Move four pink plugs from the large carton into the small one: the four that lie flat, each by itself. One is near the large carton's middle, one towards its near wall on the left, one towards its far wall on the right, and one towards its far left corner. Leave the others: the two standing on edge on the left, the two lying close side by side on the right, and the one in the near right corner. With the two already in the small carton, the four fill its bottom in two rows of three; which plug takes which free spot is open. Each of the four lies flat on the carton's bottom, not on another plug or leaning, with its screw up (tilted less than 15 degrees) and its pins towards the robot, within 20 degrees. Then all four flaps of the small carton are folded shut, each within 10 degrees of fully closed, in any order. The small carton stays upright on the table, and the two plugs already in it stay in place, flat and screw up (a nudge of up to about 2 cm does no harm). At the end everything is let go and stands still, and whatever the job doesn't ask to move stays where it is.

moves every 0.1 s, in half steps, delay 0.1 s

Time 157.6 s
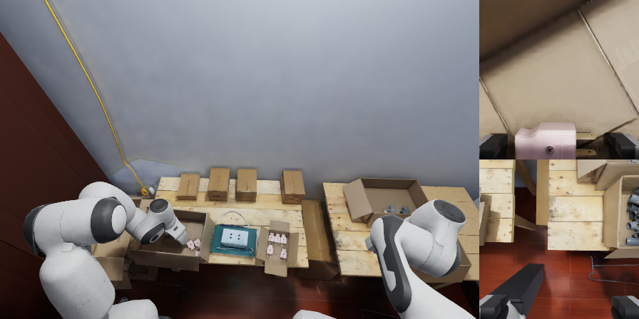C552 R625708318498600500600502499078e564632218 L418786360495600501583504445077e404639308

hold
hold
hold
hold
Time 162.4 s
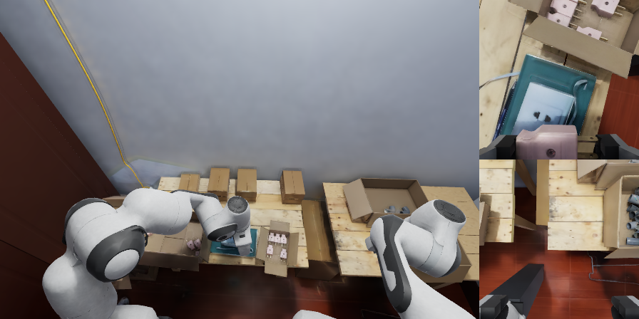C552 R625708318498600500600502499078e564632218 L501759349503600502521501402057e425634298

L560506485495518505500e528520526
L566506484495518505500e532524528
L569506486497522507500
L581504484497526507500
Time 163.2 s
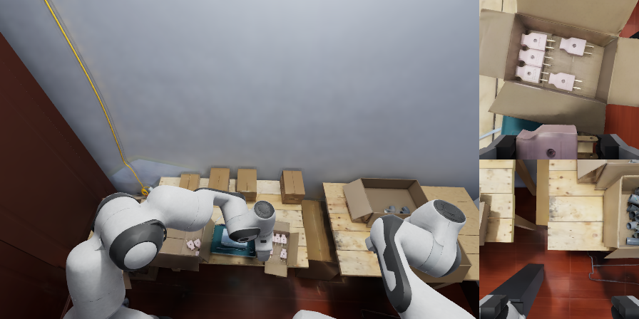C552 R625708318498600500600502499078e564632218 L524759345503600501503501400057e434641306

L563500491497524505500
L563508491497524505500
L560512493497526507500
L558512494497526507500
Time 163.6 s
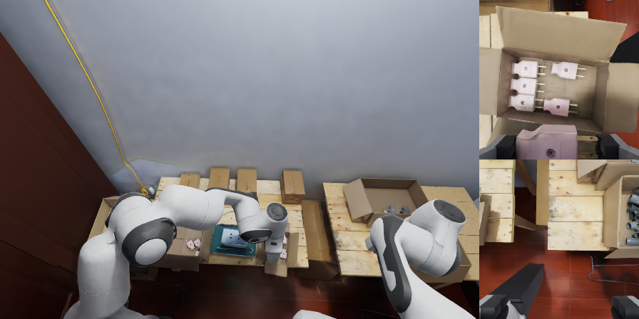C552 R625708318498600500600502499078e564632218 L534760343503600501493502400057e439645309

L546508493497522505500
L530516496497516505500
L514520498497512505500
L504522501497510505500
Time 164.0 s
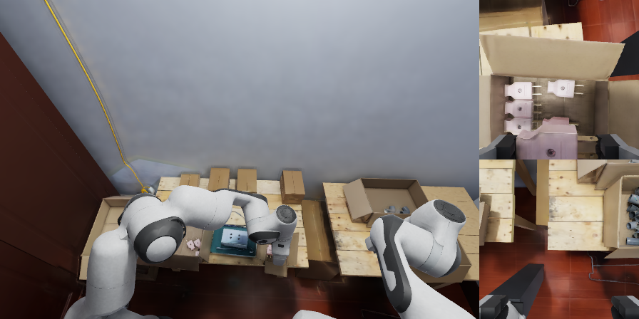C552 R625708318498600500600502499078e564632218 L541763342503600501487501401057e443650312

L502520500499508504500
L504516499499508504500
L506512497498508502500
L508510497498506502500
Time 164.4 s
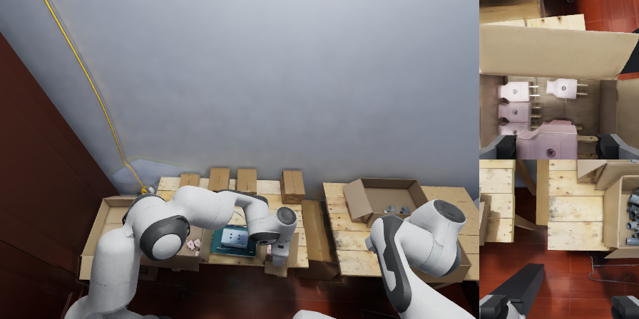C552 R625708318498600500600502499078e564632218 L541767342501600500486500401057e445653314

L508508497498506500500
L506504497
L506500497
L506496497
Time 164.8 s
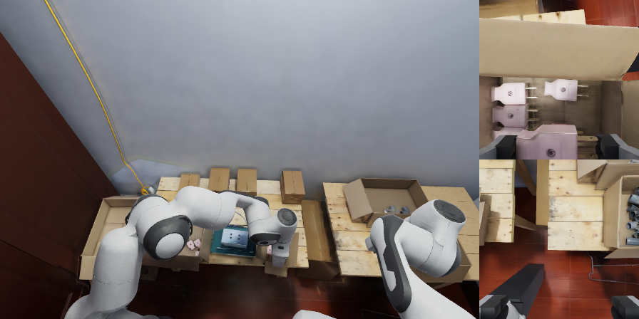C552 R625708318498600500600502499078e564632218 L541770342500600499485499401057e446654315

L506492497
L506490497
L506490497
L506490497
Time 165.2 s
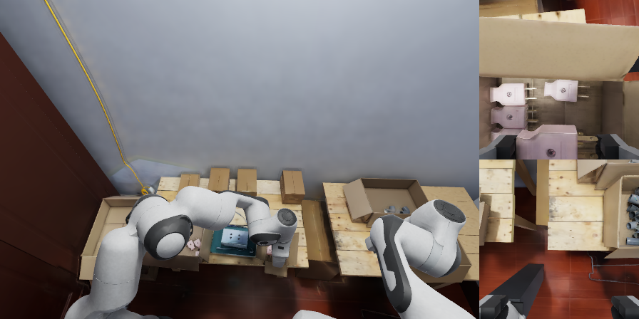C552 R625708318498600500600502499078e564632218 L542770342501600499485499401057e446655315

L502492498
L500494498
L498494498
L498494498
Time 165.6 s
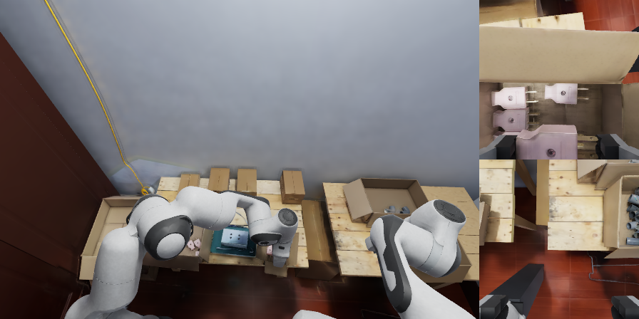C552 R625708318498600500600502499078e564632218 L542770342501600500483500401057e446655315

L498494498
L496496499
L496496499
L494496499
L494496499
L494498499
L494498499
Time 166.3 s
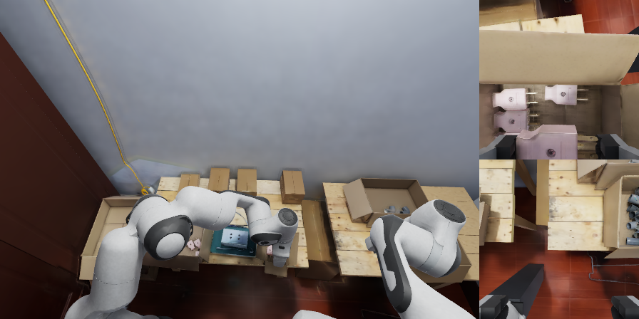C552 R625708318498600500600502499078e564632218 L543769342502600500483500402057e446655315

L495498497
L497498496
L497498496
L497498496
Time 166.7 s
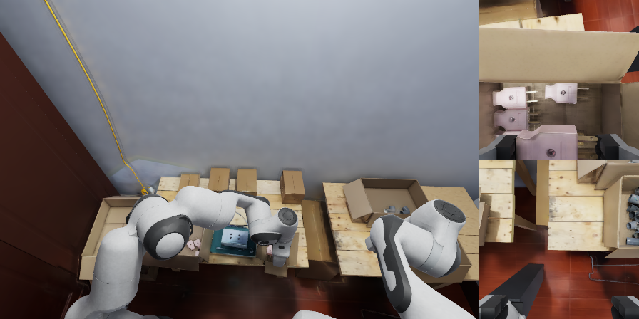C552 R625708318498600500600502499078e564632218 L542769342501600499483500402057e446655315

hold
hold
hold
hold
L499518496488502504500
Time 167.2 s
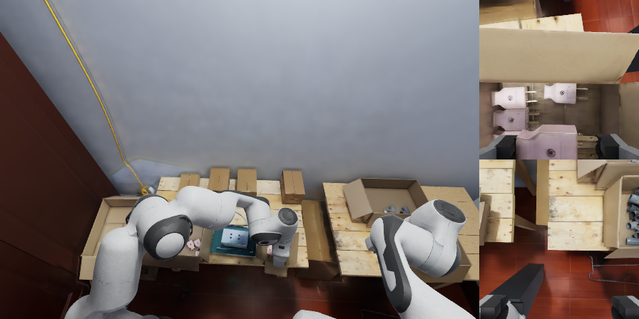C552 R625708318498600500600502499078e564632218 L542769342501600499483499401057e446655315

L499536492475506506500
L503534495477504505500
L512542500480502501500
L521550503486500498500
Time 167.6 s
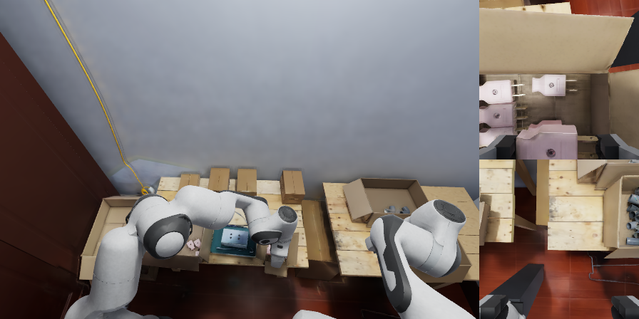C552 R625708318498600500600502499078e564632218 L539771340497600492481491402057e446655316

L522554501490500497500
L522552501492500497500
L523546503493498497500
L523542507
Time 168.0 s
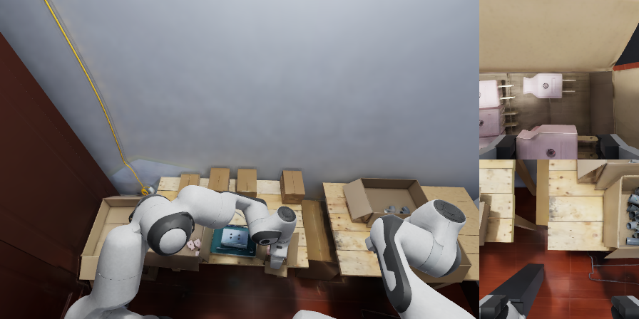C552 R625708318498600500600502499078e564632218 L539775339496599487480487403057e446659318

L524540509
L522536509
L522538509
L522540511
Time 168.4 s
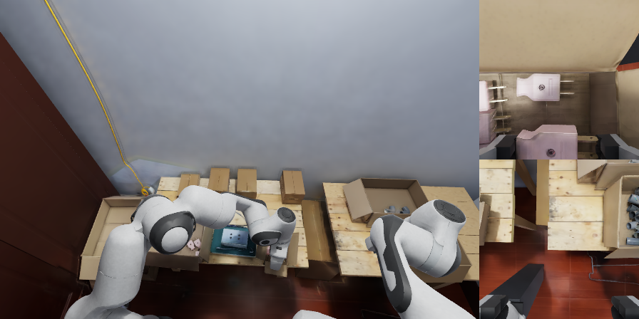C552 R625708318498600500600502499078e564632218 L539777338496599485481485403057e446660320

L522538511
L524534513
L524532513
L524528513503500495500
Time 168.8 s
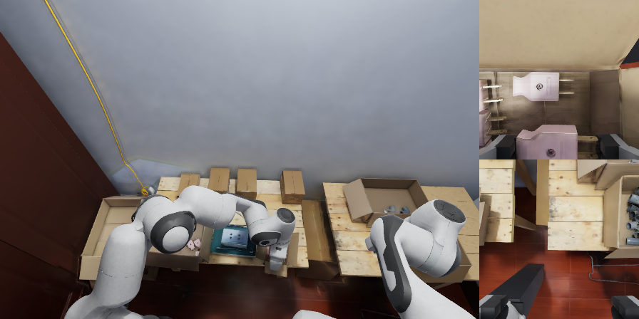C552 R625708318498600500600502499078e564632218 L539779338496599485481484403057e447661320

L524528513503500495500
L524528513503500495500
L522526511
L516522510
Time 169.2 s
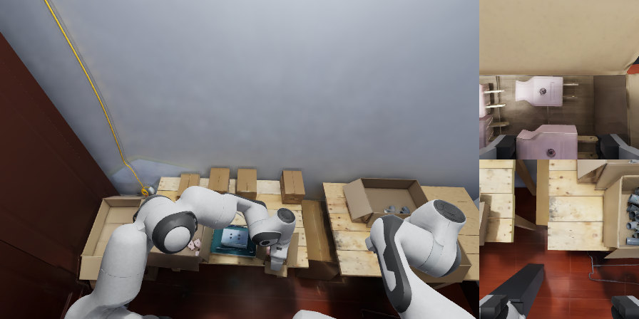C552 R625708318498600500600502499078e564632218 L540780338497599485481485403057e448662320

L509512507
L505502505
L500496502
L498494500
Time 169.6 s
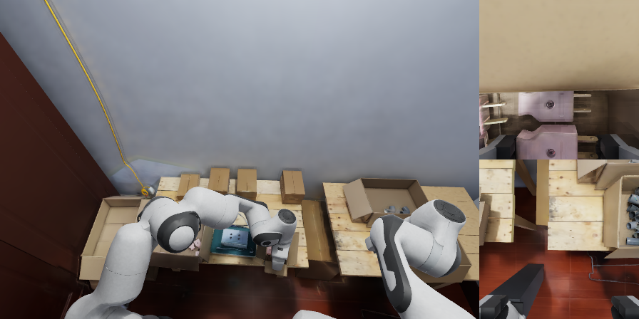C552 R625708318498600500600502499078e564632218 L542783340498599486480485403057e449666322

L495494497
L495494497
L495496497
L495496497
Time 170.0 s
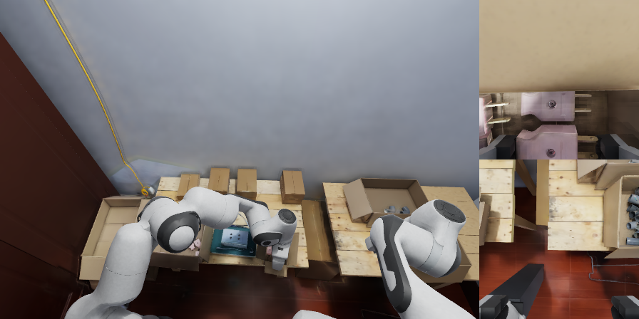C552 R625708318498600500600502499078e564632218 L542783340498599486481486403057e449666322

L495496497
L495496497
L495496497
L495496497
L495496497
L495496497
L495496497
L496496499
L496496501
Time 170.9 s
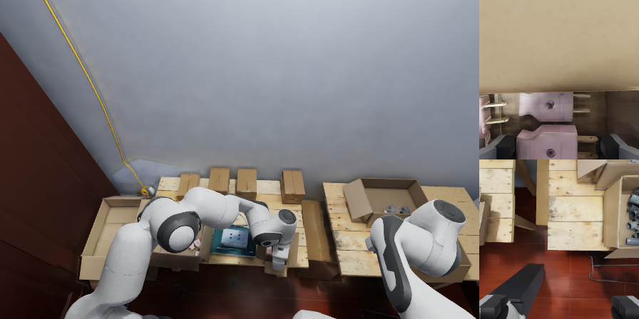C552 R625708318498600500600502499078e564632218 L542783339498599486481486403057e449665322

L496496501
L498496502
L498498502
hold
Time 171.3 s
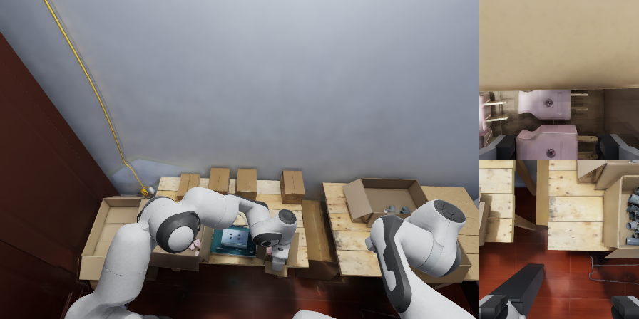C552 R625708318498600500600502499078e564632218 L542782339498599486481486403057e449665321

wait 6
L500502498500500500514
L500502498500500500506
hold
hold
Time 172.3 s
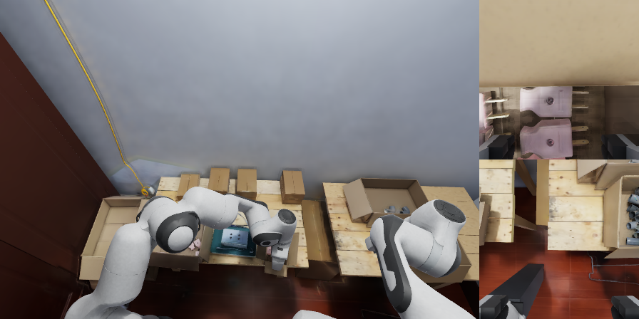C552 R625708318498600500600502499078e564632218 L542782339497599486481486403063e449665321

hold
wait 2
L502478500
L502454500
L500432498
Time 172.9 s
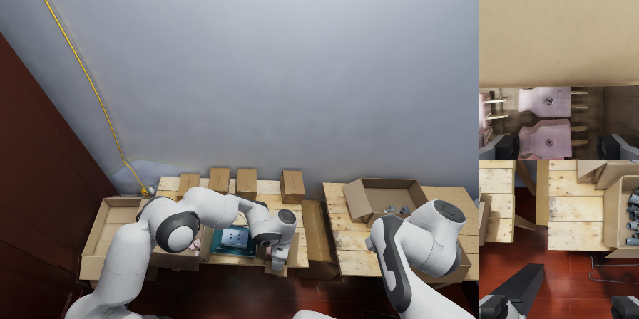C552 R625708318498600500600502499078e564632218 L542782339498599486481486403059e448664321

L493418497500496502500
L489434494501480504496
L486454490501464504500
L486474486501454504491
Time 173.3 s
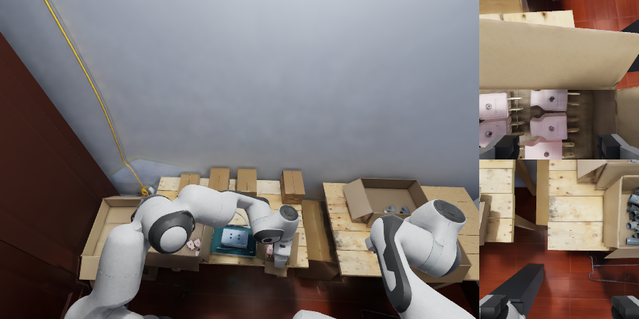C552 R625708318498600500600502499078e564632218 L543772340499599489485489402055e446660319

L486488484499450504500
L490492487500446502493
L492494489502446502493
L495494491504444501495
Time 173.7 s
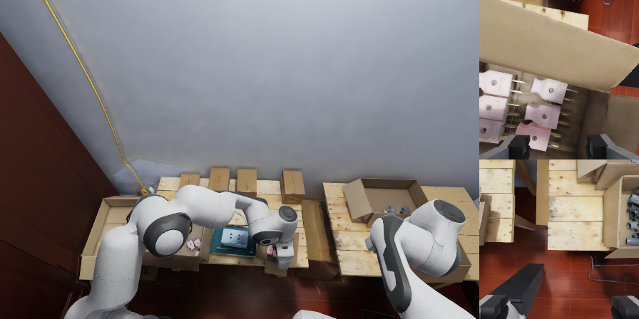C552 R625708318498600500600502499078e564632218 L541770338499599489510489401041e445656317

L494490489504446501500
L496488488504446501492
L494486489504446501495
L495486491506444501491
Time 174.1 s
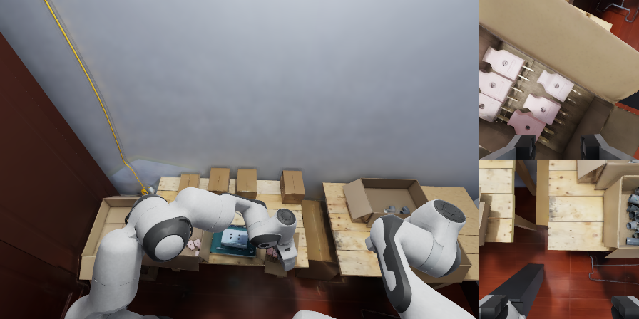C552 R625708318498600500600502499078e564632218 L540770336500600492536492407030e446653314

L495486491506444501500
L494488489506444501492
L494486489504446499500
L496486488504446499492
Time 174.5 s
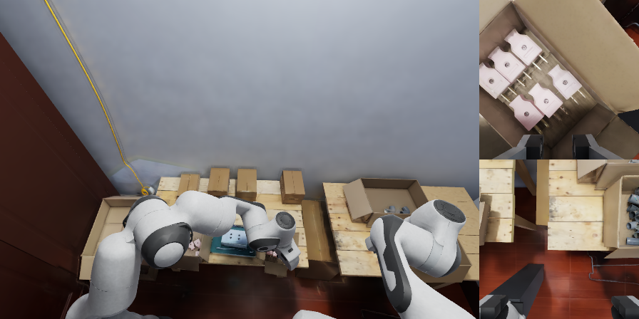C552 R625708318498600500600502499078e564632218 L539770335500600495561496421018e447650310

L495486491504446499500
L495488491504444501494
L496488488504444501495
L496488488504446501495
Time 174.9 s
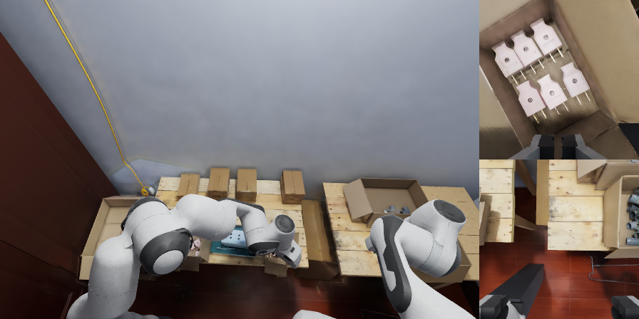C552 R625708318498600500600502499078e564632218 L538769334500600498580499440004e448648306

L498486488506446499500
L499488492504462497500e513482462
L501488494502476498500
L502490498500488498500
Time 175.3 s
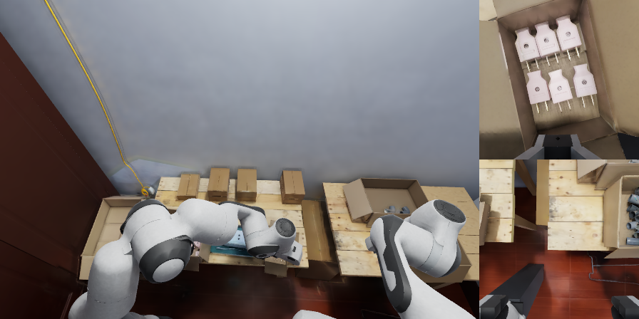C552 R625708318498600500600502499078e564632218 L538768332499600501592501460000e450646302

L502490500500494498500
L504492499
L504494497
L504494497
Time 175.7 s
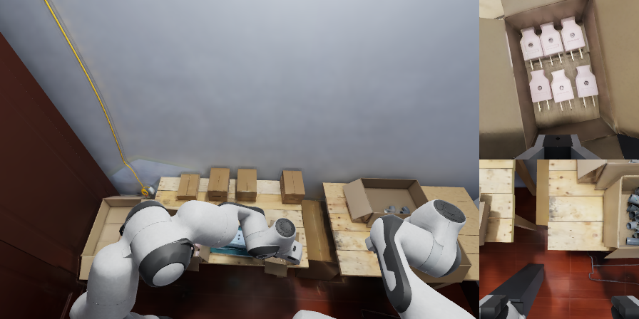C552 R625708318498600500600502499078e564632218 L537768332499600501593501464000e450645301

L504496497
hold
hold
hold
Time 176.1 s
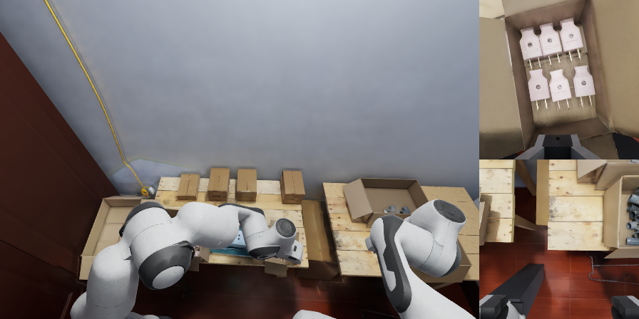C552 R625708318498600500600502499078e564632218 L538767332500600501594501465000e451645299

hold
hold
hold
hold
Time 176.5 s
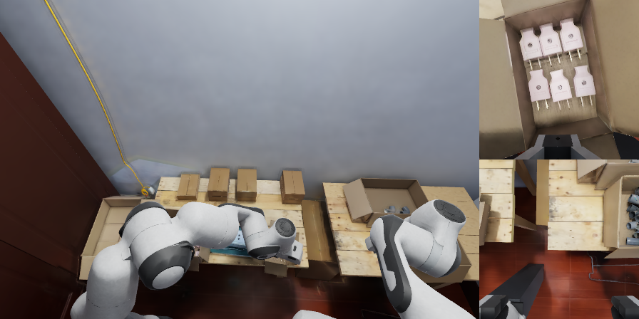C552 R625708318498600500600502499078e564632218 L538767332500600501593501464000e451644299

L500502484513500494500
L498504470527500488500
L493506454540500486500
L490502443546498485500
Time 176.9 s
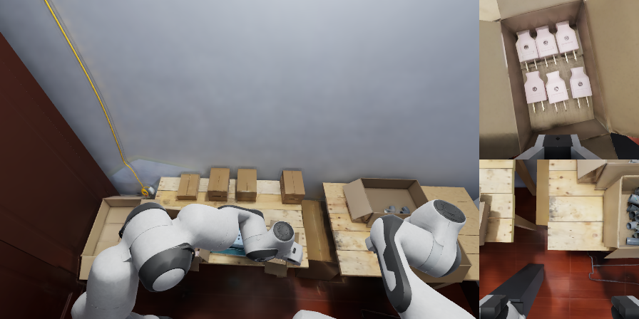C552 R625708318498600500600502499078e564632218 L538768331504600507593499463000e452644297

L491496437548498485500
L491492441548498483500
L492492445546498483500
L492494449546498483500
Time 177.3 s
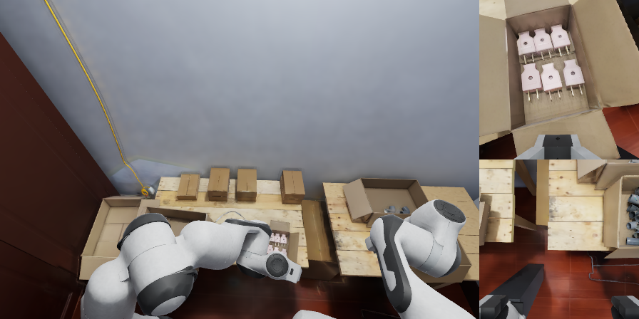C552 R625708318498600500600502499078e564632218 L537769322512595530593500462000e455641287

L495496452546498481500
L497498454548498481500
L498498460550496481500
L500496462552498480500
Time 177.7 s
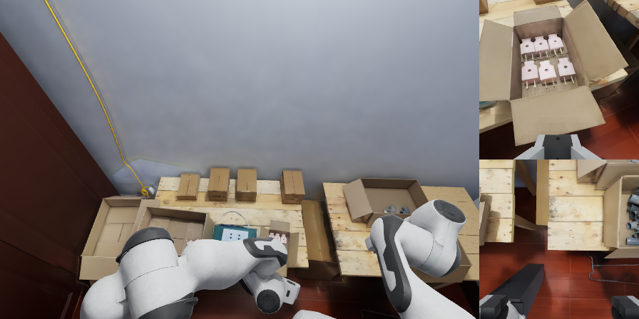C552 R625708318498600500600502499078e564632218 L536770313520585550593501462000e458639277

L502514473538498484500
L504536485525500488500
L507554507515500492500
L512574525509498495500
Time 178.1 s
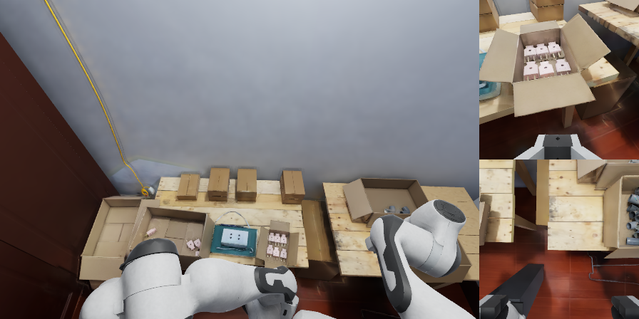C552 R625708318498600500600502499078e564632218 L534772306524575562593502463000e460640271

L518576540507498495500
L528572551507500495500
L535552558507500493500
L539534559507500493500
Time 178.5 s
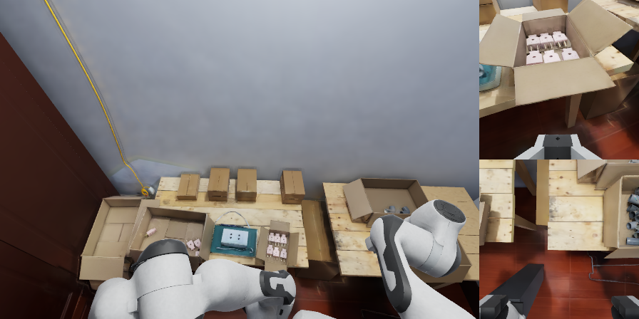C552 R625708318498600500600502499078e564632218 L532780308522574563593503464000e464643272

L538506549505502491500
L536484537505502491500
L530466528503504493500
L528454522503504493500
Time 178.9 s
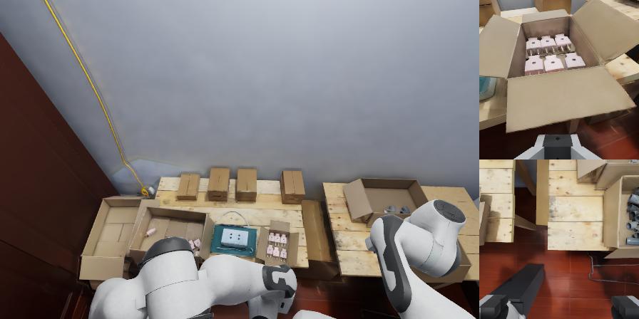C552 R625708318498600500600502499078e564632218 L534781314522573565594502465000e466645274

L524442527503504495500
L521436533503504495500
L517440546
L512448555
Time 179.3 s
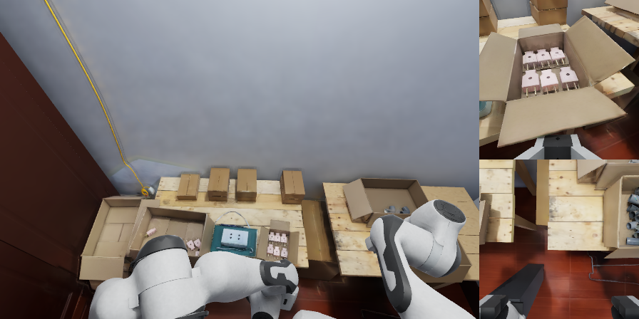C552 R625708318498600500600502499078e564632218 L537774316525572565593501463000e463643275

L511462563
L512474569
L516490568
L522502568
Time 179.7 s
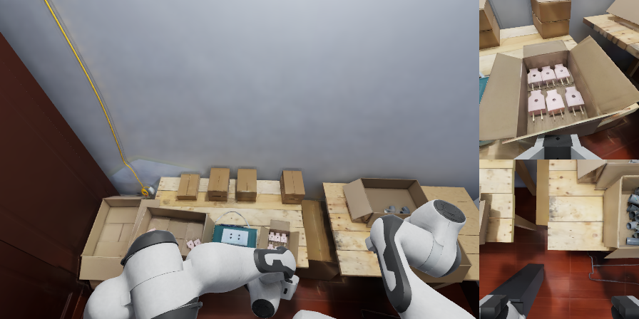C552 R625708318498600500600502499078e564632218 L537768324525572565593501464000e460641277

L524506551
L527518545
L528528540
L530534538
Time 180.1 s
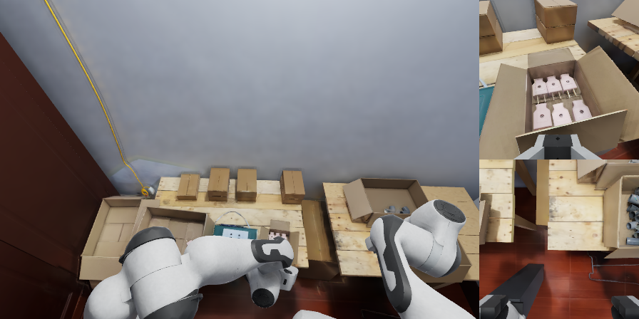C552 R625708318498600500600502499078e564632218 L537767330524572565594500465000e459641279

L529532534
L527534532
L526534528
L526534526504504499500
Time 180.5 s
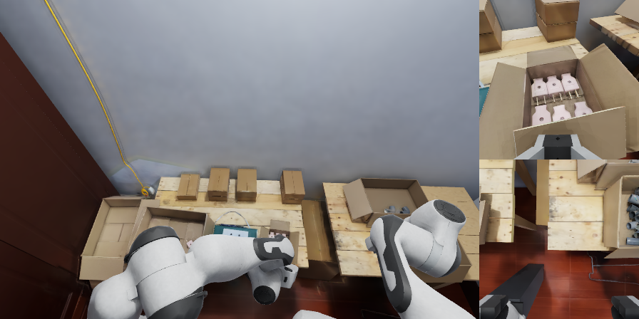C552 R625708318498600500600502499078e564632218 L537769332523573565594501465000e461643280

L524530525504504497500
L526530523504504497500
L523532521504504497500
L523528521503504495500
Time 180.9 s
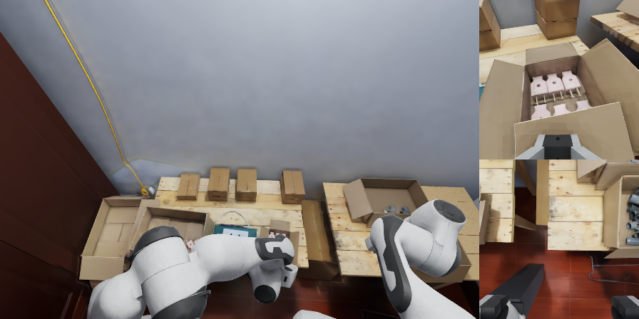C552 R625708318498600500600502499078e564632218 L538771333522573565594502465000e463644281

L523524519503504495500
L523520519503504495500
L525518519503502493500
L525516517503502493500
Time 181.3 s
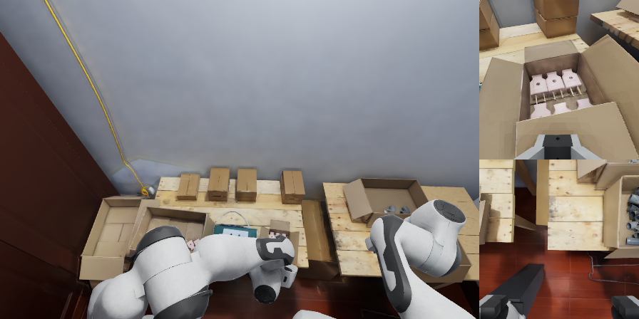C552 R625708318498600500600502499078e564632218 L537772333522573565593503465000e463645281

L523516517503502493500
L520516515
L516514510
L511510504
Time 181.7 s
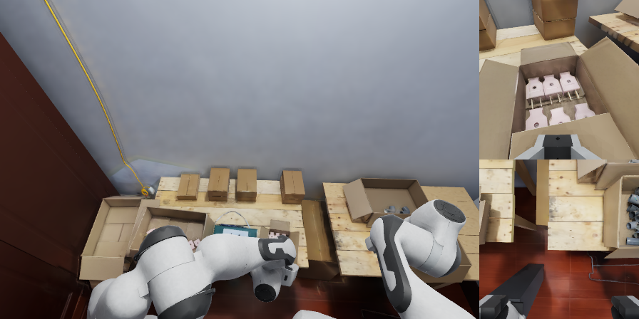C552 R625708318498600500600502499078e564632218 L539774335524572565593501464000e465646282

L506504499
L502506498
L502506498
L502506498
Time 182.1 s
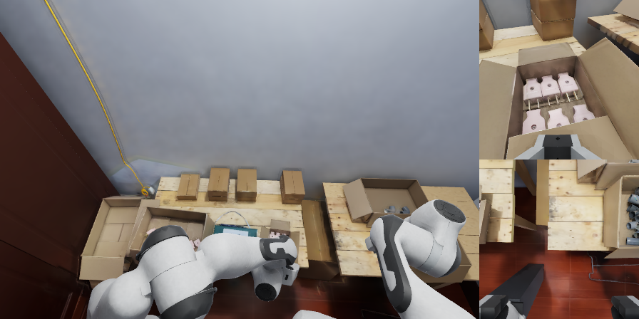C552 R625708318498600500600502499078e564632218 L540774336525571565593500464000e465647283

L502486498
L502468498
L484444500494500503514
L464422503489500506510
L458422504487500508510
R483512507500490500493 L436410505485500508514
